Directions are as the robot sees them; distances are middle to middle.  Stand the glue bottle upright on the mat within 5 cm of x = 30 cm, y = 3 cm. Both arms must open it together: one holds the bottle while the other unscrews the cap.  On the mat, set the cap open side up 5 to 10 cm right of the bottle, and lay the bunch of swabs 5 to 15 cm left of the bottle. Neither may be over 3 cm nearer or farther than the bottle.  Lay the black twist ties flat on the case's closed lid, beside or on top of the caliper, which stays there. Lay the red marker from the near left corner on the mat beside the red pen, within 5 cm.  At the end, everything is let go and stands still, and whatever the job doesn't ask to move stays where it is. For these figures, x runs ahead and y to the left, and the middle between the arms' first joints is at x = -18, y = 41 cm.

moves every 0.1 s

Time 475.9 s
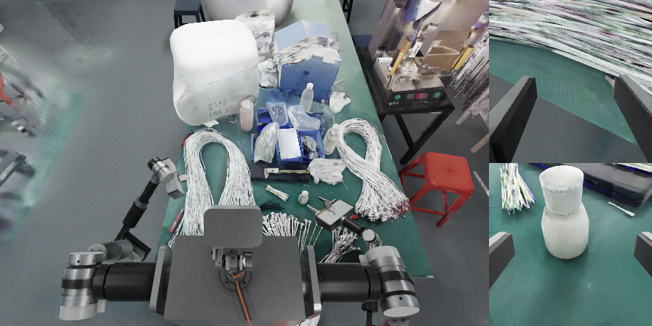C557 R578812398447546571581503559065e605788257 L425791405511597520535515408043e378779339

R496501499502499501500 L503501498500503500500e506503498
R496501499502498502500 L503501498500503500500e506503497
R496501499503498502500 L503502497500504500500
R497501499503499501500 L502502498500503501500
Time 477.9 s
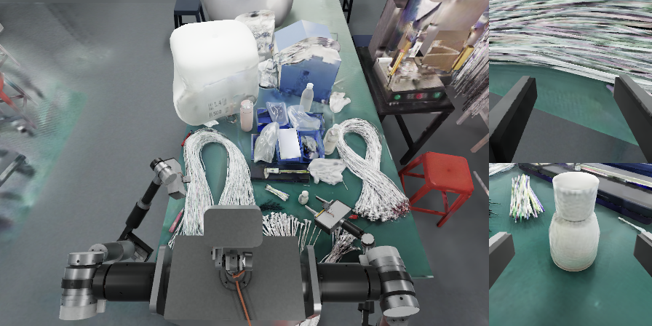C557 R576814399440535572577499564065e602788258 L429791405514597521523518404043e380779338

hold
hold
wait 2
R497504504
R495508508
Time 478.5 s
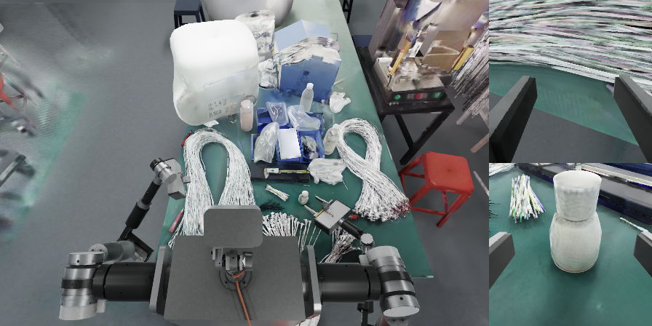C557 R575815400440534572577500564065e602789258 L429791405514597521522518404043e380779338

R494508508
R494507507
R494506507
R495505507
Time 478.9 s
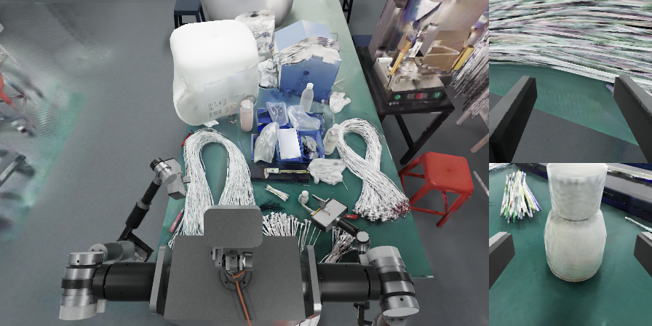C557 R572818403440534572577500564065e600790261 L429791405514597521522518404043e380779338

R496504506
R496504505
R496503505
R496503504
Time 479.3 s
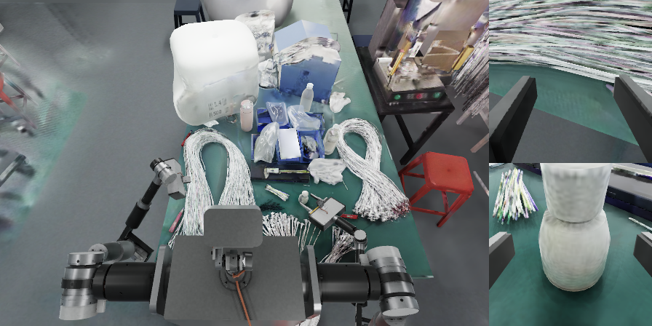C557 R571819405440534572577500564065e599791264 L429791405514597521522518404043e380779338

R497503503
R497502503
R497501504
R497501503
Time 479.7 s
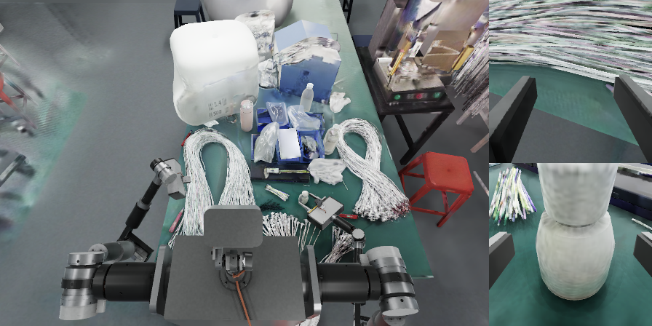C557 R569820407440534572577500564065e598791265 L429791405514597521522518404043e380779338

R498501503
R498502503
R498501502
R498501502
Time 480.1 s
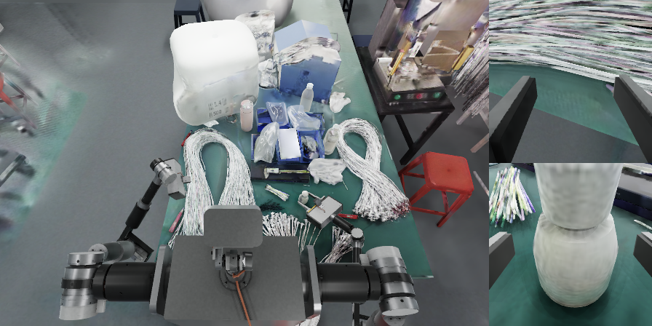C557 R569821408440534572577500564065e597791266 L429791405514597521522518404043e380779338

R498501502
R499501502
R499501502
R499501502
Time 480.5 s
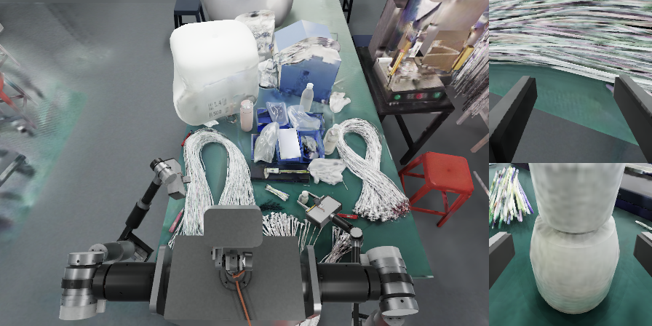C557 R568821409440534572577500564065e597791267 L429791405514597521522518404043e380779338

R498501502
R498501501
R498500501
R499501502
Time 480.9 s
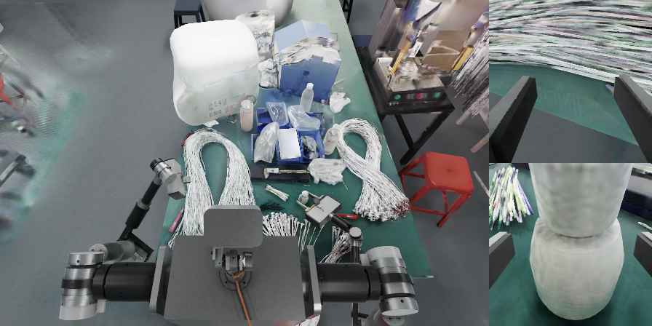C557 R567821409440534572577500564065e597792267 L429791405514597521522518404043e380779338

R499501502
R499501502
hold
hold
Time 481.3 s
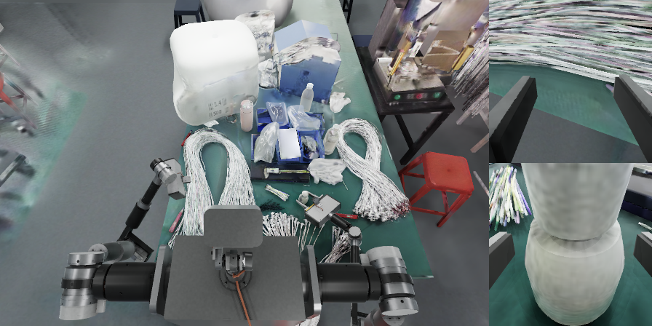C557 R567822410440534572577500564065e596792268 L429791405514597521522518404043e380779338

hold
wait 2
R499500500500500500492
R499500500500500500492
R500500500500500500483
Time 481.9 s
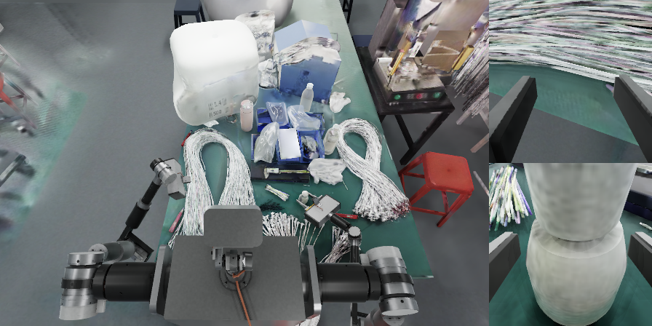C557 R567822410440534572577500564054e596792268 L429791405514597521522518404043e380779338

R500500500500500500483
R500500500500500500483
R500500500500500500483
R500500500500500500483
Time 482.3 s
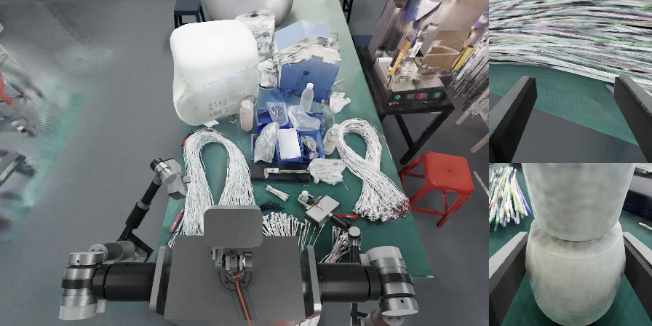C557 R567822410440534572577500564043e596792268 L429791405514597521522518404043e380779338

R500500500500500500492
R500500500500500500492
R500494500500500500492
R500488500
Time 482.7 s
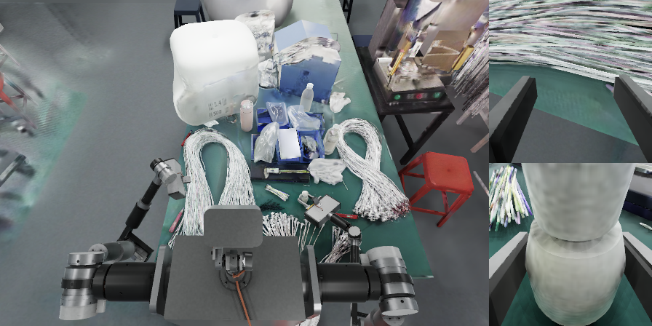C557 R567821410440534572577500564043e596792268 L429791405514597521522518404043e380779338

R500486500
R500486500
R500486500
R501487500
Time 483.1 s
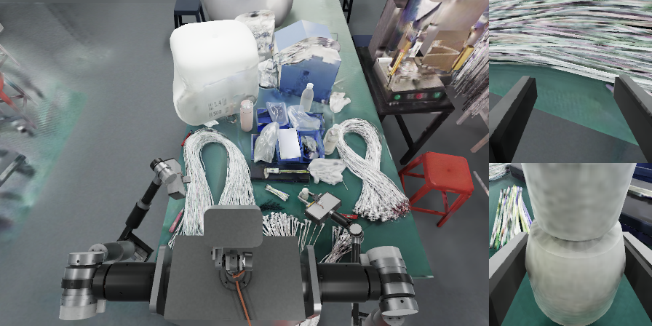C557 R566815410440534572577500564043e597792268 L429791405514597521522518404043e380779338

R501486500
R500486500
R500493500
hold
